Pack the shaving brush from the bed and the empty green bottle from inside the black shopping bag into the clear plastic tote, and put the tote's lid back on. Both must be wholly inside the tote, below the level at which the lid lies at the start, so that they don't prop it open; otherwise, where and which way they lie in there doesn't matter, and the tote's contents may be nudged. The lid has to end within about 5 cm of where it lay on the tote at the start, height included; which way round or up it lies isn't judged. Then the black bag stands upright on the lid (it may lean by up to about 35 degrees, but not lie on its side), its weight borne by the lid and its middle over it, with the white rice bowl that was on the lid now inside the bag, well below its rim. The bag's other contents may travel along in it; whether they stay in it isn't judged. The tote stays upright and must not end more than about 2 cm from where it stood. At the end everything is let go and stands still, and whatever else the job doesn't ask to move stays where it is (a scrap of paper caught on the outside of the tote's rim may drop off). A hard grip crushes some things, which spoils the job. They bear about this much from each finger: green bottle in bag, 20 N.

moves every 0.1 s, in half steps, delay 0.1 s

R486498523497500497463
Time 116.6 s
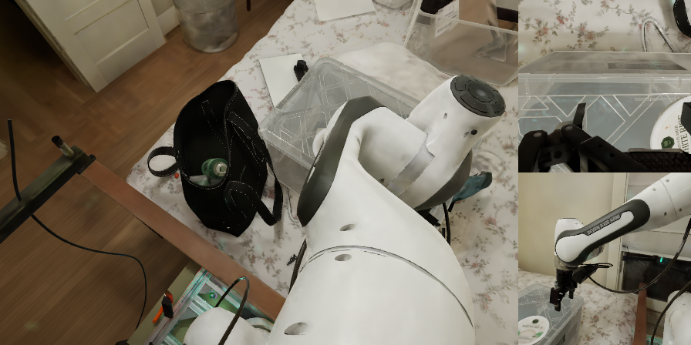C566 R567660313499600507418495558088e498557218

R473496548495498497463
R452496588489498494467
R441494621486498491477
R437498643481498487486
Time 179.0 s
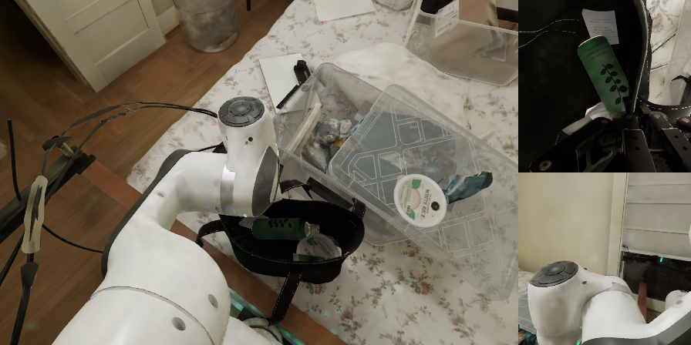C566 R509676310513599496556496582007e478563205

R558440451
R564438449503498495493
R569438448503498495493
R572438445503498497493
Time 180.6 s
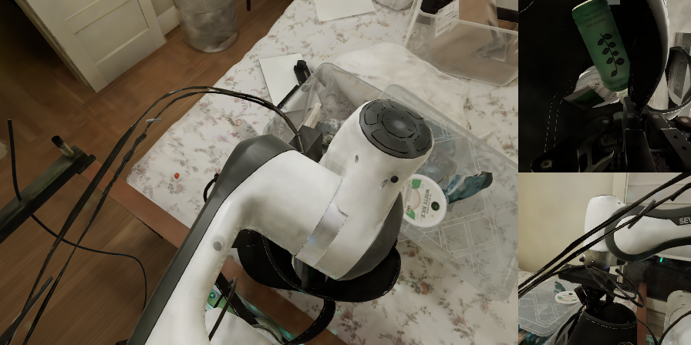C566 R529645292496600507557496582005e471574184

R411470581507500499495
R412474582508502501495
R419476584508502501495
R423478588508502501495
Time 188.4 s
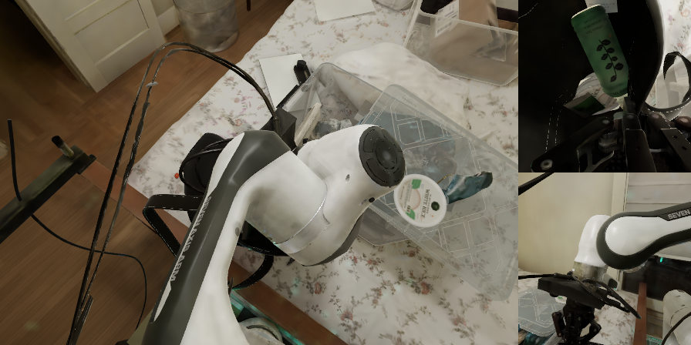C566 R506650312466589530558495581005e480571184

R514508482
R505508488
R502506490
R503506492
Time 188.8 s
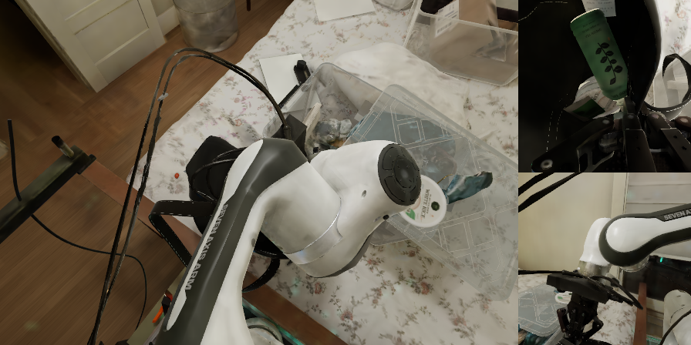C566 R509650310465588533558493581005e478572183

R503506492
R503506492
R502506493
R500506494
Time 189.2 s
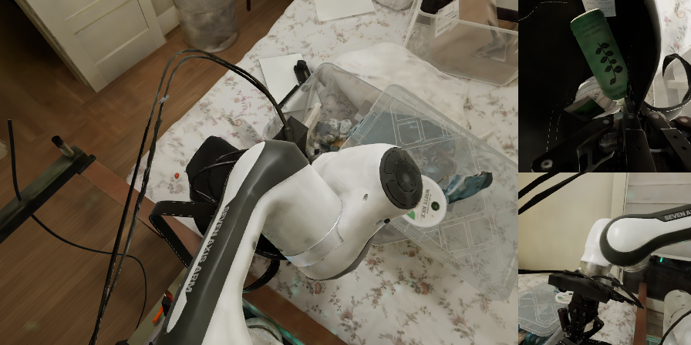C566 R510651309464587533559493581005e477572182

R500506497
R500506497
R500504500
R500504500
R502504499
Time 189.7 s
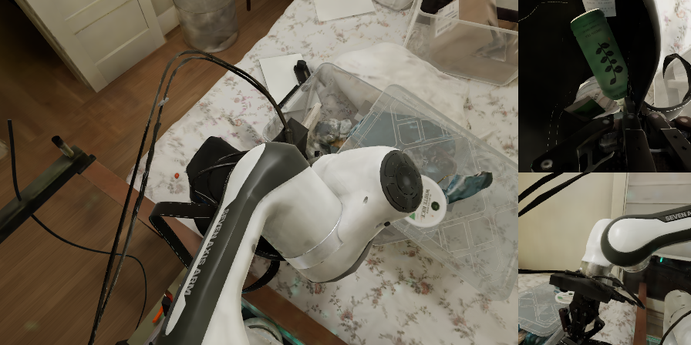C566 R509651309465587533559493580005e477573182

R502504499
R502504499
R502504499
R502504499
R502504499
R502504499
R518506490
R534506478498500501496
R550508466501500504496
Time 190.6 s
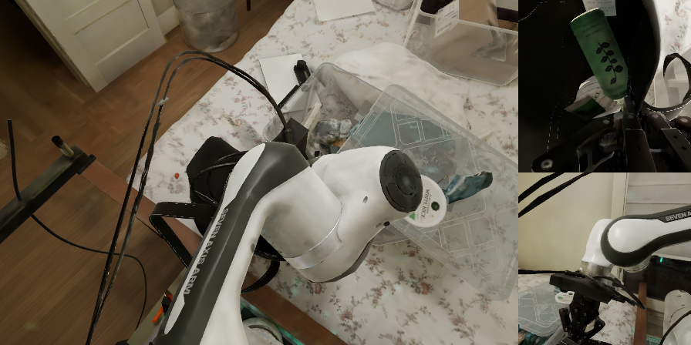C566 R510651308465587533559493580005e476573182

R562510456502498506496
R567514452505498509496
R567516452508498509496
R565518453509496513496
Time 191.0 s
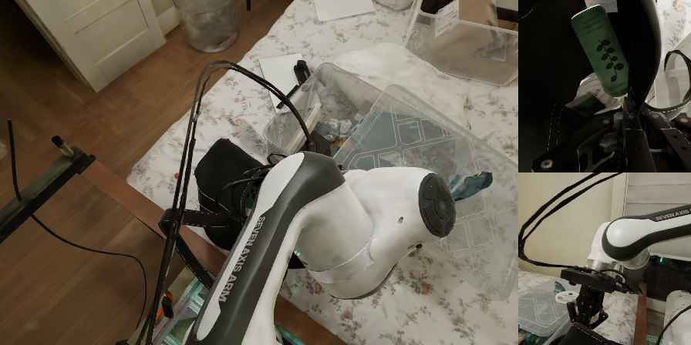C566 R518652303461585535560494580005e475573183

R564520455510496515496
R562522456512496516496e525476526
R562524459512496516496e531472532
R562526459513498518496
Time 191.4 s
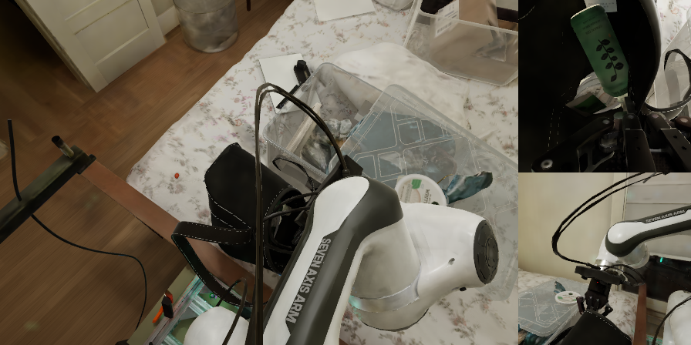C566 R526655296455580540561494579005e477571185

R564528460511498519496
R563528463511496519496
R563530463511496519496
R565530465510494518496
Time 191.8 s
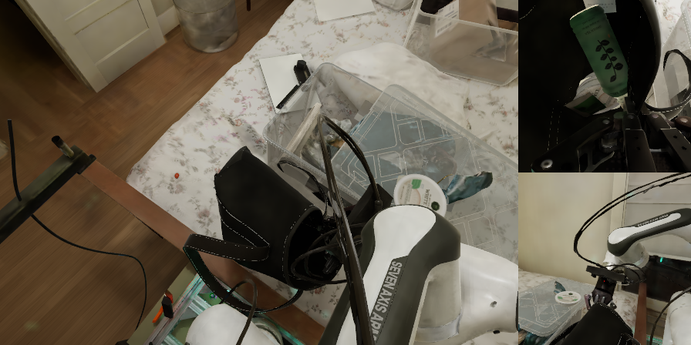C566 R533658291449573546562494578005e480568188

R566532463509494519496
R566536463509494519496
R569536463510496520496
R568538465510496520496
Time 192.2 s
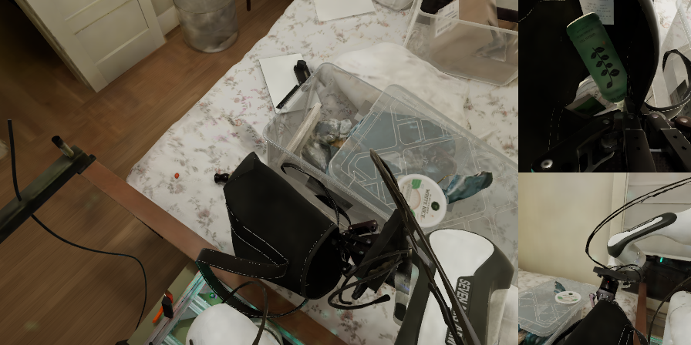C566 R542663284442564551562493578005e490563195

R567540468508496522496
R564540473510496520496
R561542476509494519496
R555538481507494517496
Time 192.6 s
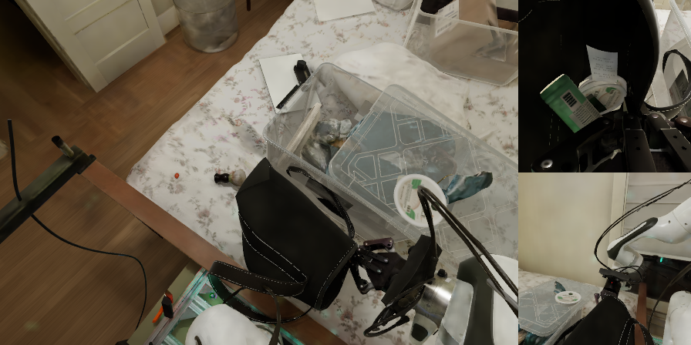C566 R549667279438556555563494578005e501560203

R548534485505494514496
R536526492502494511496
R524518497500496506496
R514512501
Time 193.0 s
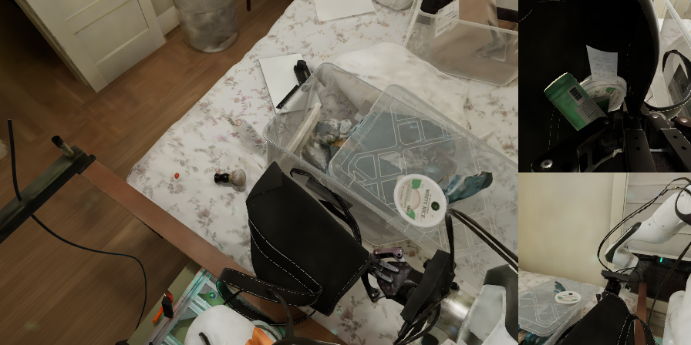C566 R555672276433548557563495578005e513558216

R510508502
R507506502
R506506500
R506506500
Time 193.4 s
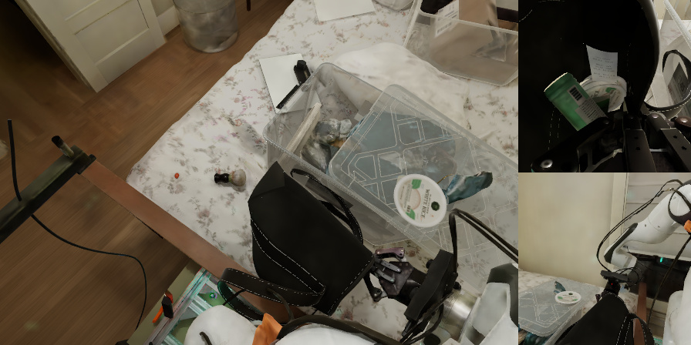C566 R556672276432547557563496578005e516558219

R504506499
R504506499
R503506497
R503504497
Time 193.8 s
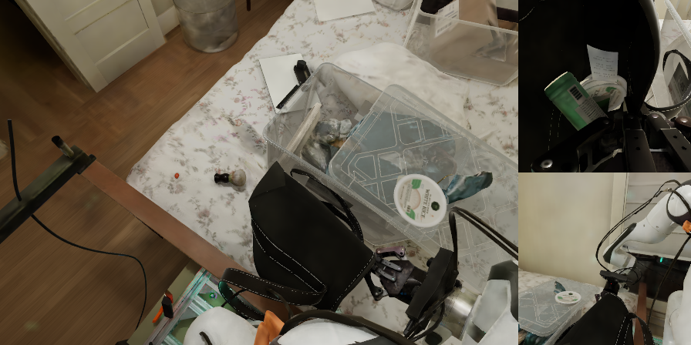C566 R556673276432547556562496579005e517559220

R500504497
hold
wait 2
R511510491504498505496
R522520483506498510496
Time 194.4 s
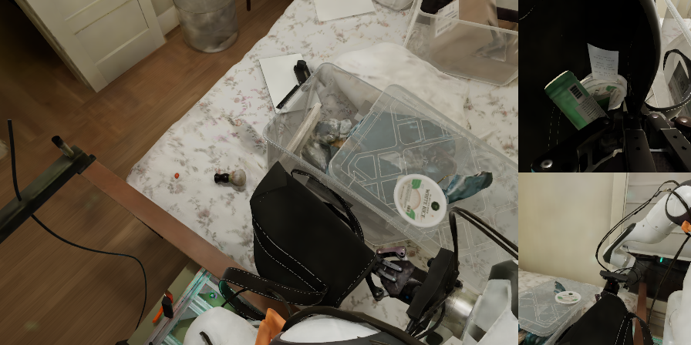C566 R557673276432548556562496579005e517559220

R531528478510500515496
R540534476510500520496
R541534477513500524496
R541534477514500525496
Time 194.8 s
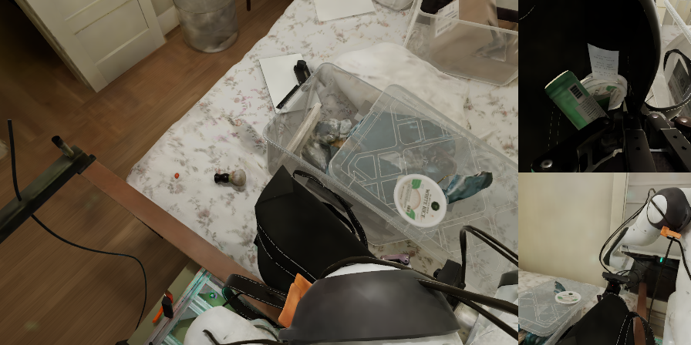C566 R560676273430541558562495579005e526562230

R538528480514500525496
R534524484513500524496
R523512493510498518496
R514502498506498513496
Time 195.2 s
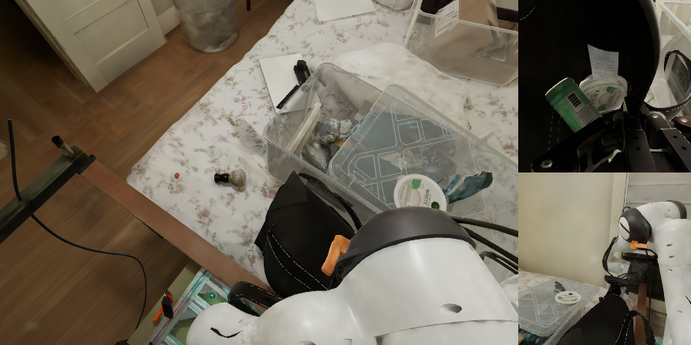C566 R565682269426532560562497578005e539569244

R505492503505498509496
R501488504504500507496
R500488506504500505496
R498486504504502505496
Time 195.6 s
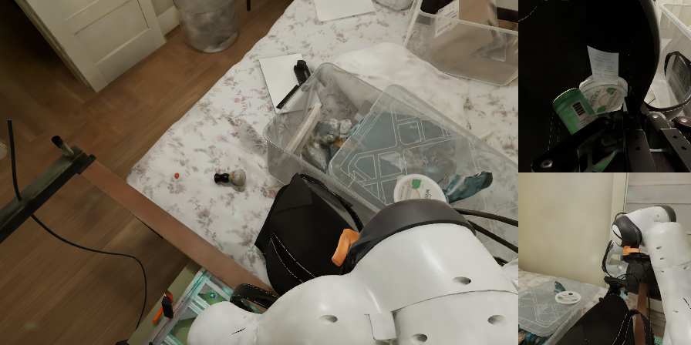C566 R566683269425529559561498579005e544573247

R498488504504502505496
R498488504
R500490503
R503494503
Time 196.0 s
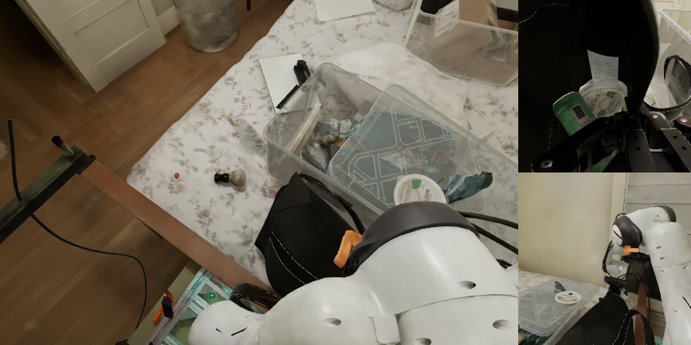C566 R566682269424527560561498579005e545573246

R504496502
R504496502
R504496502
R503496503
R503496503
R503498503
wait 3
R510502494501500502496
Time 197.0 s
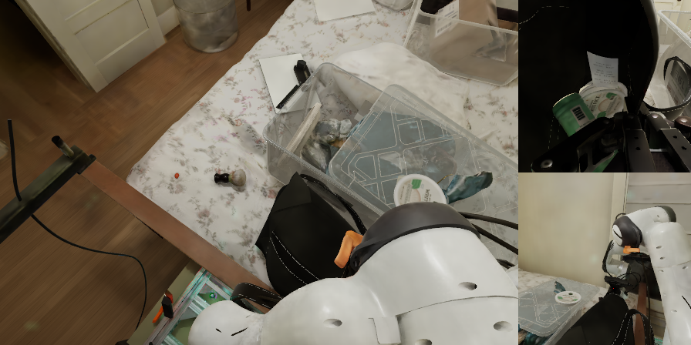C566 R566682269424526560562498579004e545573246

R521506487504500505496
R530508479505500509496
R536512474509500513496
R537518470510498518496
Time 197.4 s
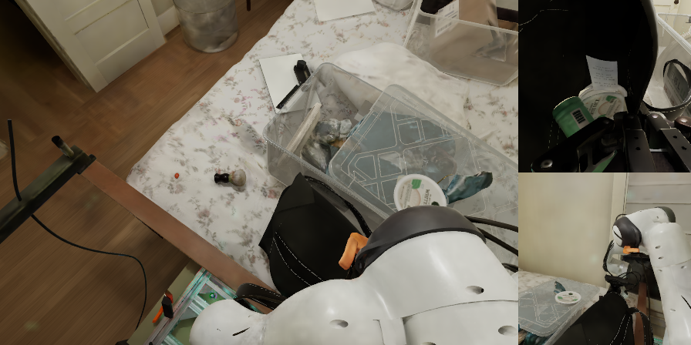C566 R568681268425525561562497578004e546574245

R537522470513498518496
R539526471513496518496
R537526473516496518496
R537526473516496518496
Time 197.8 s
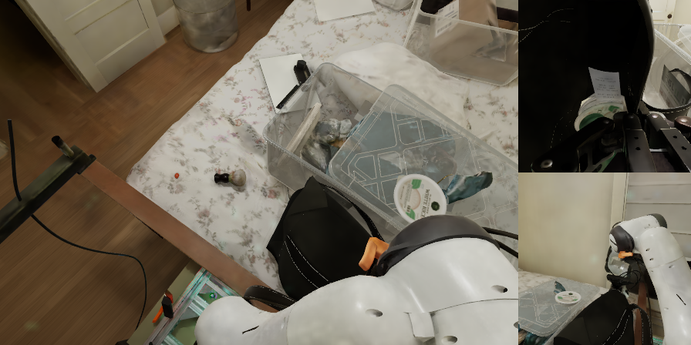C566 R574680264424516563564500577004e555582245

R537528470517496517496
R536530471517496517496
R533530471516496515496
R524528479513496512496
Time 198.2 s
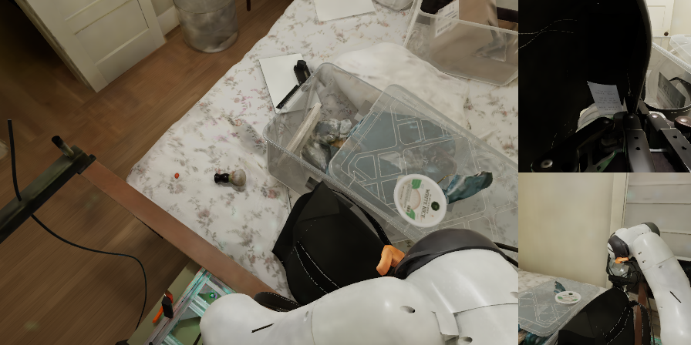C566 R579681260423505564564501577004e563590244

R514526485509494508496
R505524493507494502496
R500520497506496500496
R496520498506496500496
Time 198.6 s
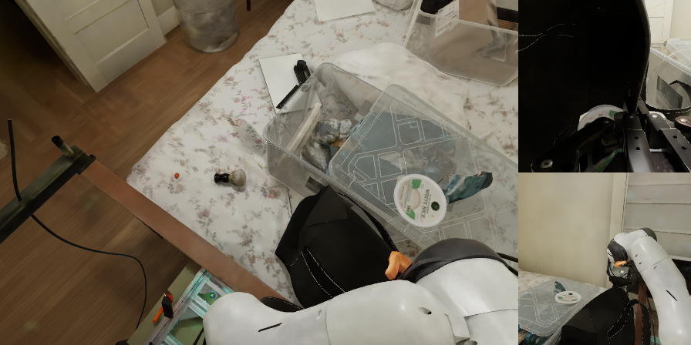C566 R582682259423500563563501577004e568595242

R496518498
R496518498
R496518498
R496518498
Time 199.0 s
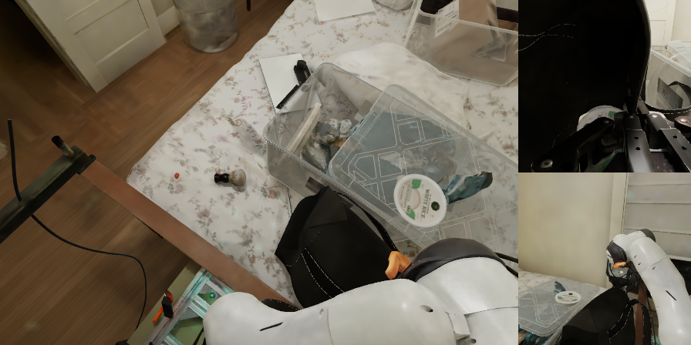C566 R582683258422499563563500578004e568597243

R494516500
R494514500
R496514501
R496514501
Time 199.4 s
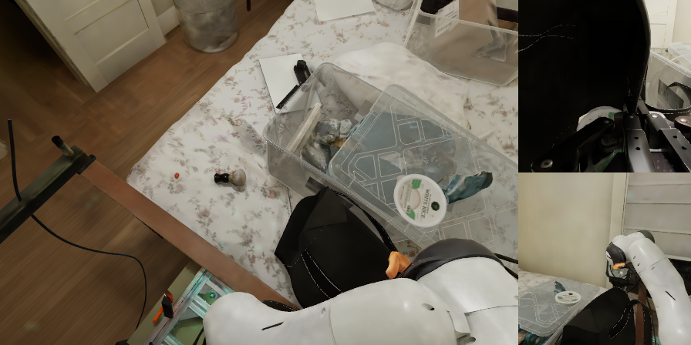C566 R582683258422497562562499578004e569598243

R496514501
R496514501
R496514501
R496514501
R496514501
R496514501
R496514501497500497540
R496514501497500497540
R496514501496500498540
R497504500497500500534
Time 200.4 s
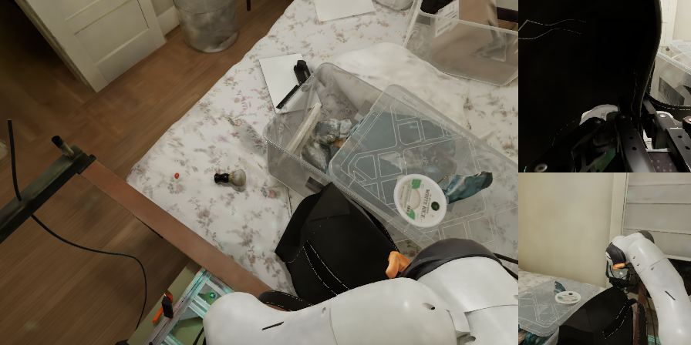C566 R582685258422498562562499578021e569599243

R500494500499500498525
R503486500499500498516
R503486500499500498507
R503486500
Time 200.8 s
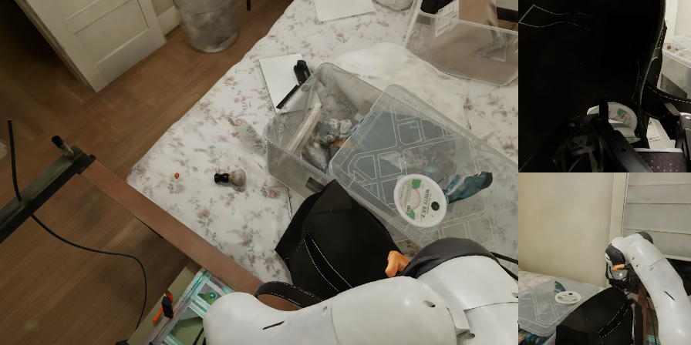C566 R581686258422498562562500578051e570600244

R503486500
R500488500
R499492498
R497498500
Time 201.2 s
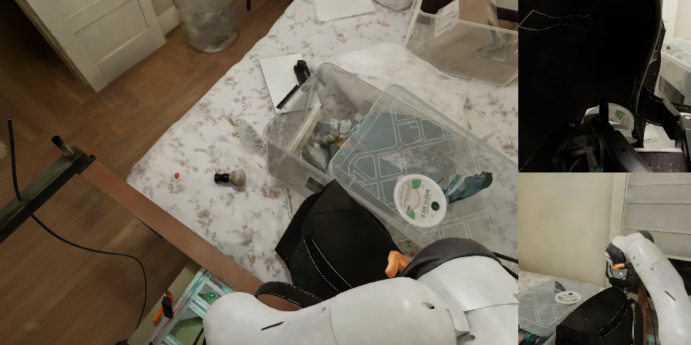C566 R582685258422499562562498578051e569599243

R496500498
R494502500
R512506487500500497500
R530510476503500495500
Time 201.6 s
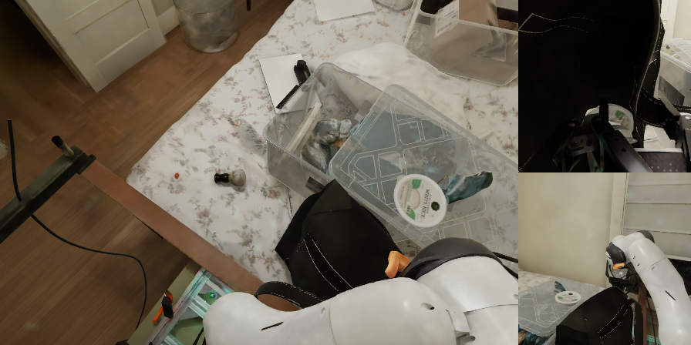C566 R582685258422499562562499578051e569598243

R552528465508498485500
R572542455514496477500
R581572453519492464500
R582594454524488455500
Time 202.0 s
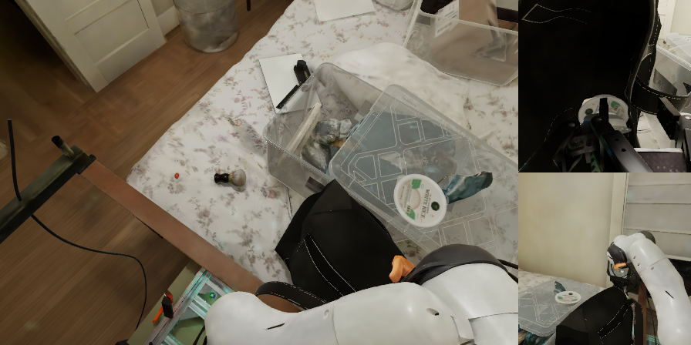C566 R588686255423504563563494577051e570599241

R572614464522482446500
R561620476518478442500
R543612491507478444500
R527598503498480446500
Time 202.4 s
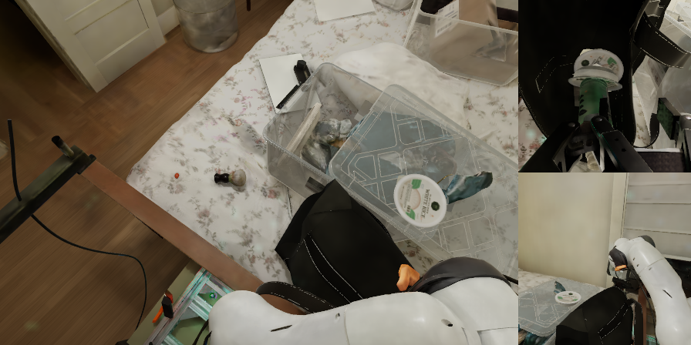C566 R597699251423519561557475578051e573604238

R508580515483486451500
R490562525472492453500
R474540528465500457500
R467522529459508459500
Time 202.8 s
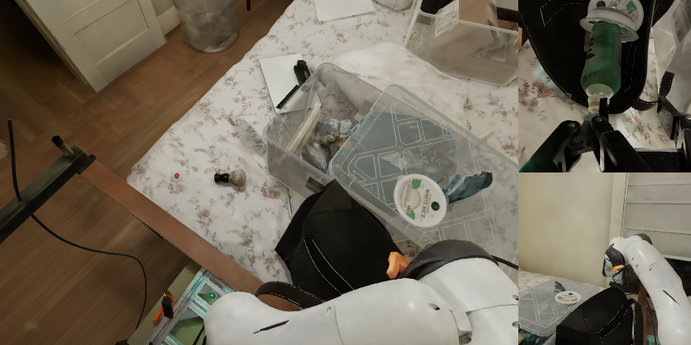C566 R602715252429547552543470585051e569600244

R467506523454518463500
R470498518454524466500
R481490503453530467500
R492486488451534468500
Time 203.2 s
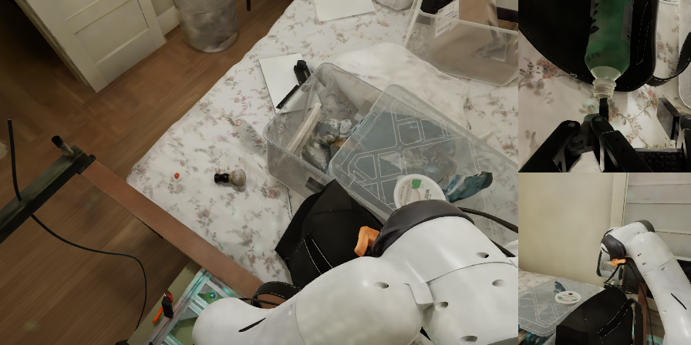C566 R600718254444572540543485589051e556586253

R503482473456532474500
R511478464463526482500
R508482469478516490500
R504488480488508495500
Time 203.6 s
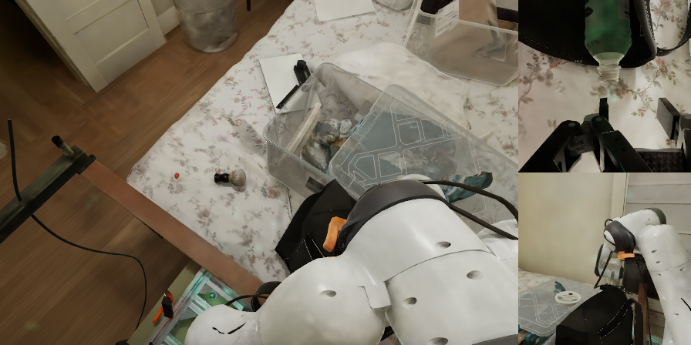C566 R602716251460587529555498583051e544576254

R501494489494504500500
R499498493
R500498494
R500498494
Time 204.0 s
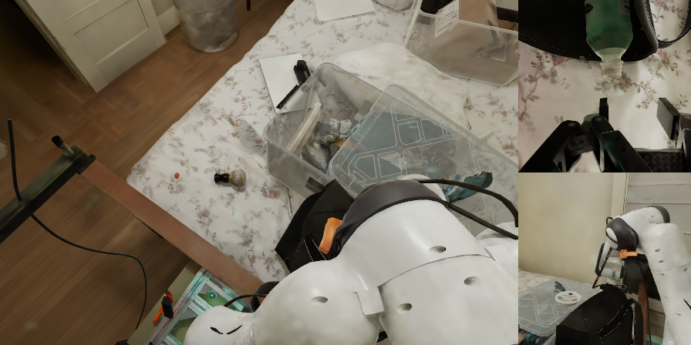C566 R602716250462588528558500581051e542575253

R502498496
hold
hold
hold
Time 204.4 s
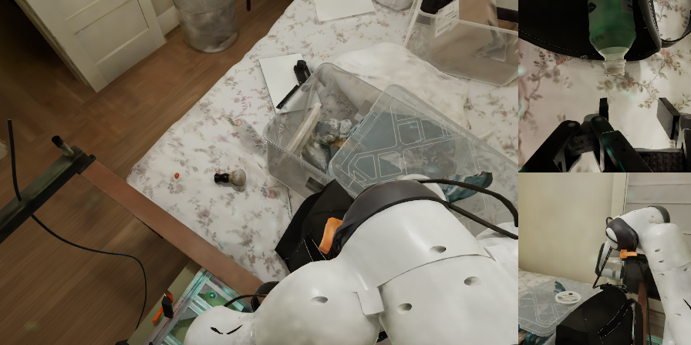C566 R602716249461588527558501582051e542574253

R503498500
R504498502
R503498500
hold
R498514501512498516500
R493530501522496534500
R490548501534494550500
R493566495539492559500
